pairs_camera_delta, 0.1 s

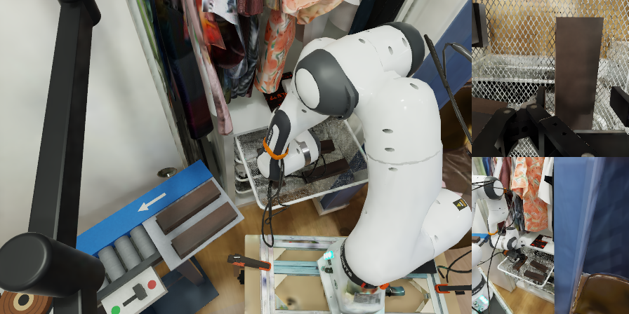R 140 35 1177, -1 45 89, -95 29 -15, 68. Camera 968, 0 -45 -89

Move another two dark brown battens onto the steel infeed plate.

position x=+1 y=+13 z=+24 rotation rx=-0.1 ry=+0.0 rz=-0.1 grip=-1
